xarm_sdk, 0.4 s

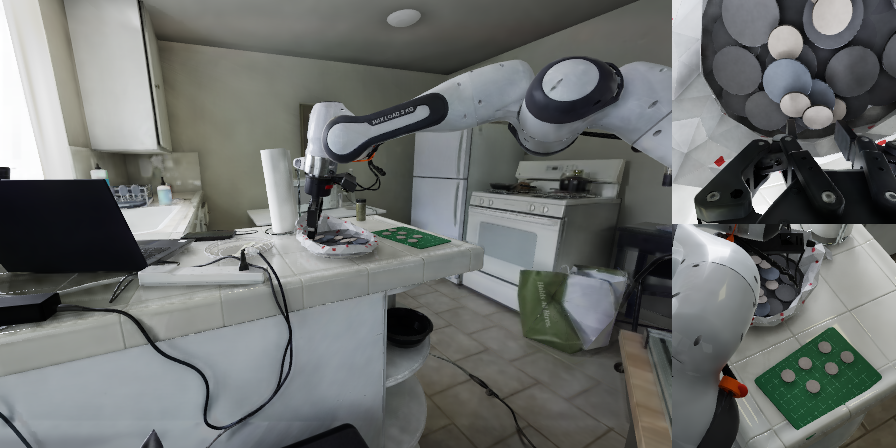R 806 155 44, 19 3 -98, -61 79 -10, 42. Camera 230 694 237, 65 -73 -21, -75 -67 -2
arm.set_servo_cartesian([806.4, 155.4, 43.9, -174.3, 9.7, -141.2])
arm.set_gripper_position(405)

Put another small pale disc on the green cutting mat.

arm.set_servo_cartesian([802.9, 154.9, 44.1, -174.4, 9.1, -140.8])
arm.set_gripper_position(400)
